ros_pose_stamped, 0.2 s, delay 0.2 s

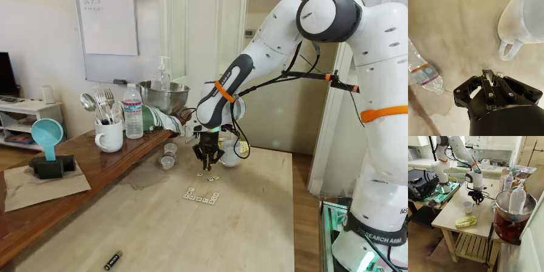R 531 -188 30, 2 -1 -100, -100 5 -2, 17. Camera 209 639 517, 36 -86 -37, -92 -40 4
pose: {position: {x: 0.5310, y: -0.1880, z: 0.0300}, orientation: {x: -0.690, y: 0.724, z: -0.011, w: 0.004}}
gripper: {position: 0.0172}

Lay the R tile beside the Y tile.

pose: {position: {x: 0.5275, y: -0.1703, z: 0.0365}, orientation: {x: -0.520, y: 0.854, z: 0.000, w: -0.006}}
gripper: {position: 0.0068}
